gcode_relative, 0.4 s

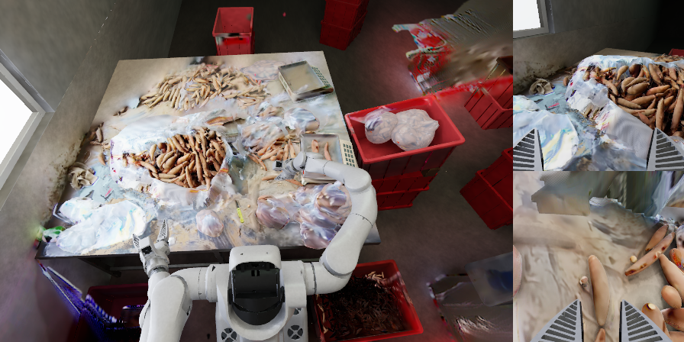R 666 -127 89, 35 34 -87, 93 -11 34, 42. L 273 440 325, 84 40 -37, 44 -90 0, 119. Camera -169 -12 1364, 56 0 -83, -4 -100 -3

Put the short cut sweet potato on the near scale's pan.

T1 G91 G1 X21.6 Y11.8 Z-40.8 A0.1 B0.0 C1.1 S42.6
